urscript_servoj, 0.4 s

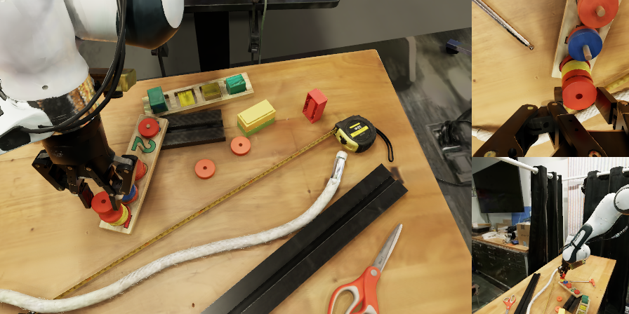R joints -17 38 7 -112 -1 166 -6, 675 -105 82, 28 1 -96, 9 100 4, 36. Camera 869 92 601, -46 0 -89, 0 100 0
servoj([-0.2950, 0.6617, 0.1305, -1.9534, -0.0148, 2.8995, -0.1011])
rq_move(143)

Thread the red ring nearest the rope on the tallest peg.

servoj([-0.3003, 0.6544, 0.1380, -1.9569, -0.0103, 2.9013, -0.1165])
rq_move(254)
